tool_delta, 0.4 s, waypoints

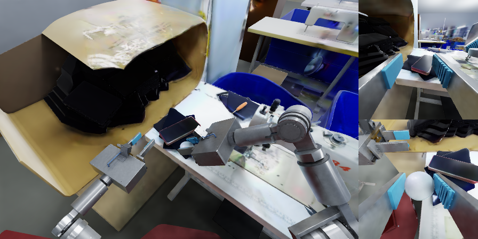R 23 456 326, -67 66 34, 52 8 85, 45. L -121 472 363, 51 3 86, 86 -2 -51, 50. Base. Head 9 46. Camera 586, 0 72 70, 100 0 0

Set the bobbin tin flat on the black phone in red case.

R522583571473501520490 L500499500500500500499 B500500500 E499500
